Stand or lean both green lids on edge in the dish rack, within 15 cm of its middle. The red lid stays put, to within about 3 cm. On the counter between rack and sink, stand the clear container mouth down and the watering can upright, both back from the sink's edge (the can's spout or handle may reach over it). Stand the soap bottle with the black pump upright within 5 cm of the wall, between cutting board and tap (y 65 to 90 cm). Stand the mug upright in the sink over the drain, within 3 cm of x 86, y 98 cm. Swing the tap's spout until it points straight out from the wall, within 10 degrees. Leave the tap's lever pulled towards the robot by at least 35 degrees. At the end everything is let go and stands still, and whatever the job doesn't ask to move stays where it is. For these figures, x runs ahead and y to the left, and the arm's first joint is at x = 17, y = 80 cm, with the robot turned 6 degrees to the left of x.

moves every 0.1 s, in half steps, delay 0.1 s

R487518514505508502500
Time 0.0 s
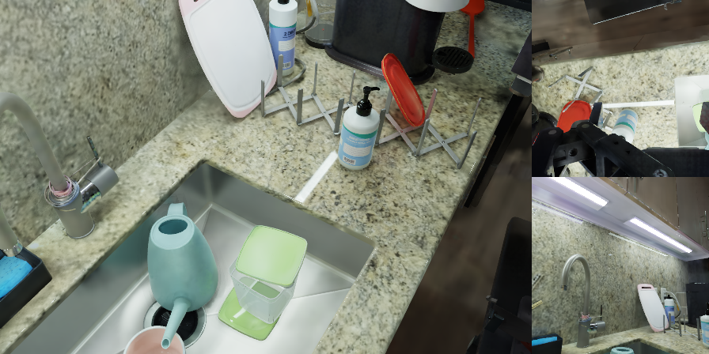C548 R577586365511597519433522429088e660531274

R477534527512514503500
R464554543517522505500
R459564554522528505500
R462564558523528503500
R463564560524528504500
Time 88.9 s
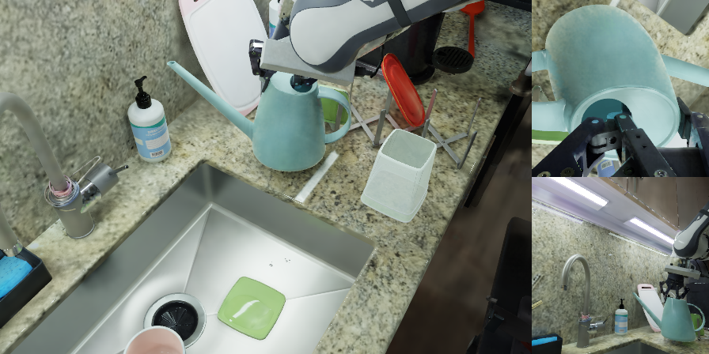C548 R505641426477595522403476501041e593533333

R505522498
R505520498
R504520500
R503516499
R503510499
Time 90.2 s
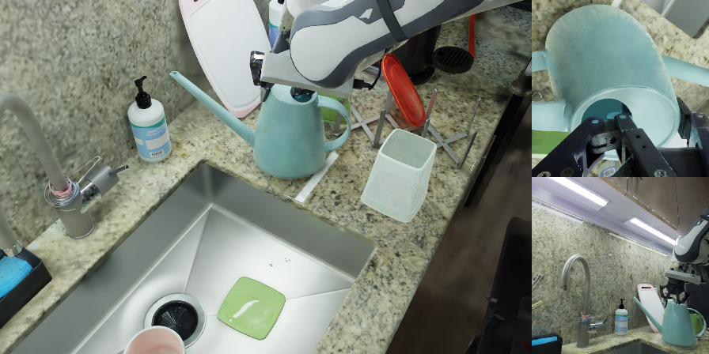C548 R505645426478595523403477502041e592534334

hold
hold
hold
hold
hold
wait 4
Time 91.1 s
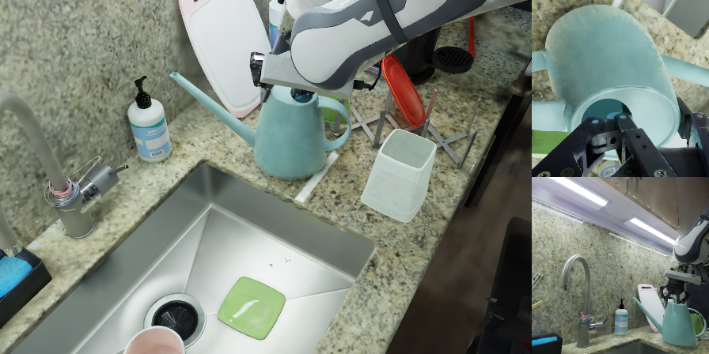C548 R506646426478595523403477501041e592534334

hold
hold
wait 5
R500500500498500499517
R500500500498500499517
R500500500498500499517
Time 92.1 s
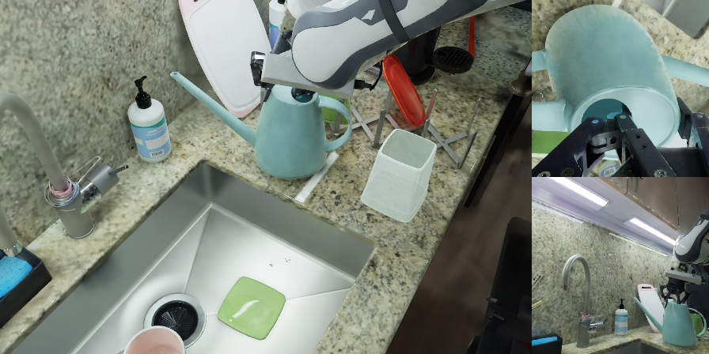C548 R506645426478595523403477501044e593534334

R500500500498500499511
R508476492
R515450487
R519426478
R523412473
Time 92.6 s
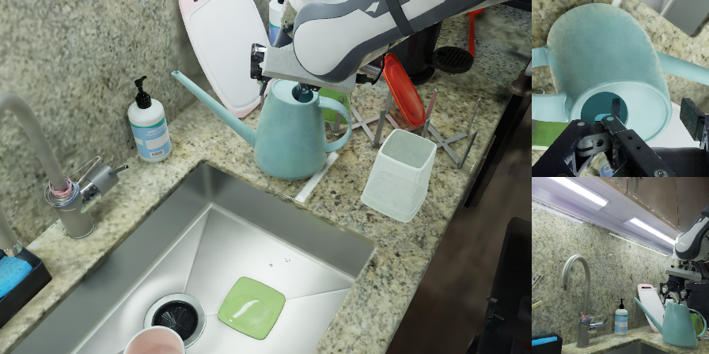C548 R506641426478595523403477502058e594532333

R510442448499494497500
R496480424501490494500
R491508431501490494500
R482530427501492494500
R476538426501490494500
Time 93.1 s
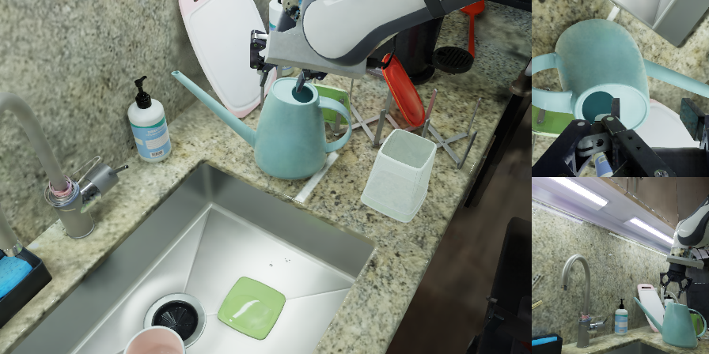C548 R506632417478595522402478497058e599527326

R468544423501490494500
R473534438502492496500
R470536439503492497500
R468540438504490495500
R465546430504490495500
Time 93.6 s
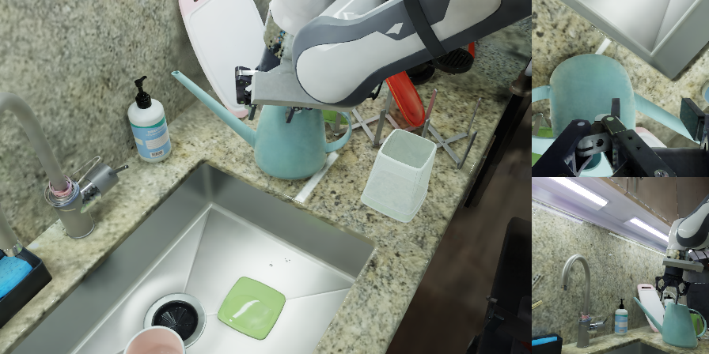C548 R501638404481596521402483491058e597527324

R468540444503492497500
R464546443503492497500
R461552444502490496500
R456558437502490496500
R461552450501492498500
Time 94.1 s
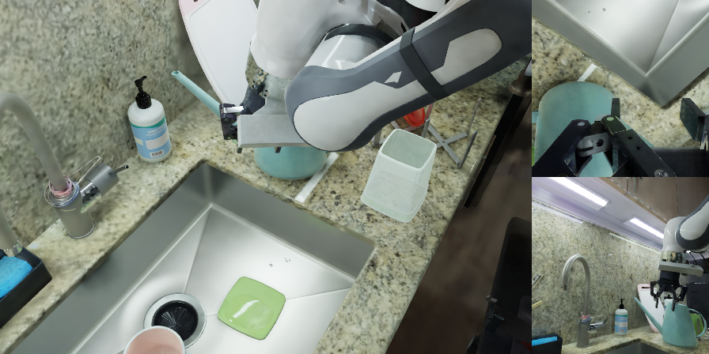C548 R496644391484596521402487485058e595528322

R460554447501490498500
R458556447503490497500
R455562439503490497500
R461554448503492499500
R460556447501492498500
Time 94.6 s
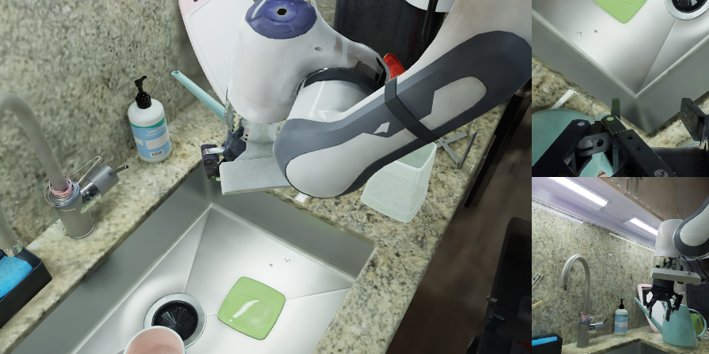C548 R490652380485597520403490478058e590530321

R459556445502490496500
R455560439502488496500
R456552450501490498500
R453554449501492498500
R451556448502490496500
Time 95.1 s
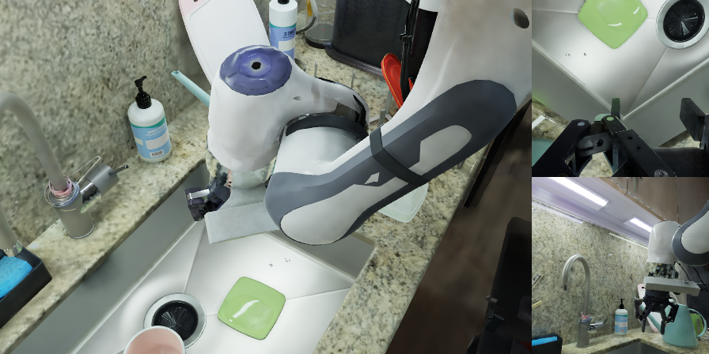C548 R486660368487597519404493472058e585532320

R445562441502490496500
R451554452501492498500
R450558450501492498500
R448558449503490497500
R445564441503488497500
